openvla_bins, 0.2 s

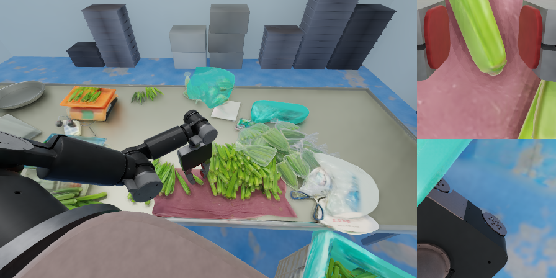R 565 706 430, 1 66 75, 12 74 -66, 106. L -55 203 937, 1 67 74, 87 -37 33, 49. Base. Head 30 48. Camera 862, -1 -67 -74

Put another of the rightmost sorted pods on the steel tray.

128 128 128 128 128 128 255 125 129 124 128 129 128 116 128 128 128 128 128
